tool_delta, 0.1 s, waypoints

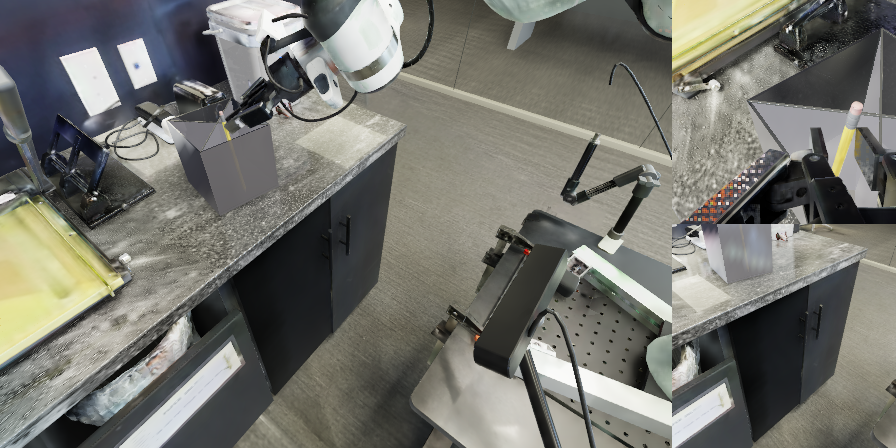R -194 357 607, -82 55 -16, -15 8 99, 22. Camera 909, 0 72 69, 100 0 0

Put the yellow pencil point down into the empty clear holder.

R502501499499499500499
